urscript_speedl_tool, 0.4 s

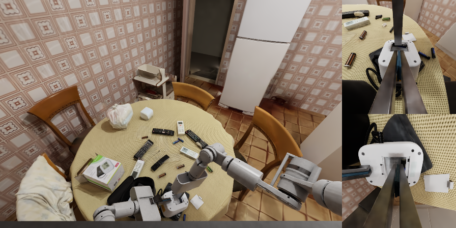R 42 818 290, -31 94 -13, 86 34 39, 0. L -16 802 261, 73 60 33, 41 0 -91, 0. Base. Camera 879, 0 66 75, 100 0 0

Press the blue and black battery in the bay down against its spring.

speedl(in_tool([0.004, 0.006, 0.007, -0.01, 0.00, 0.00]), a=5) # right
rq_move(255) # right
speedl(in_tool([0.000, 0.000, 0.000, 0.00, 0.00, 0.00]), a=5) # left
rq_move(255) # left
set_base([0.000, 0.000, 0.000])
